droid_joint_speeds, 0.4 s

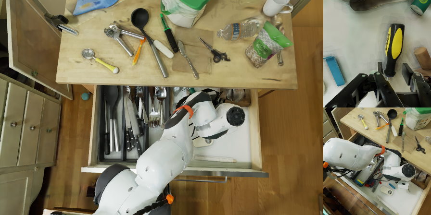R joints -23 60 -18 -77 38 140 47, 625 -442 56, 22 2 -98, 93 -31 20, 40. Camera 412 -212 1127, 19 2 -98, 10 -100 0

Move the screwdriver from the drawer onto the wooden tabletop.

[-0.01, 0.07, 0.02, 0.05, 0.01, 0.02, 0.00, 0.54]
